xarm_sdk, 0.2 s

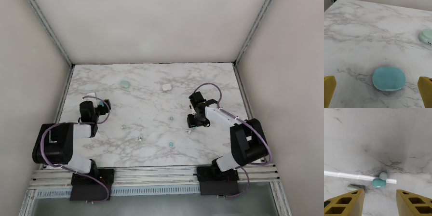R 257 -221 44, 14 2 -99, 15 -99 0, 40. L 387 326 78, 89 11 -45, 16 -99 7, 94. Camera -147 -17 938, 50 -2 -87, -3 -100 1
right.set_servo_cartesian([256.7, -220.9, 44.2, 179.7, -8.2, 8.5])
right.set_gripper_position(361)
left.set_servo_cartesian([387.2, 325.9, 77.6, 171.0, -63.0, 17.1])
left.set_gripper_position(850)

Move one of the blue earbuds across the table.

right.set_servo_cartesian([254.7, -220.9, 43.2, 179.7, -7.5, 8.4])
right.set_gripper_position(352)
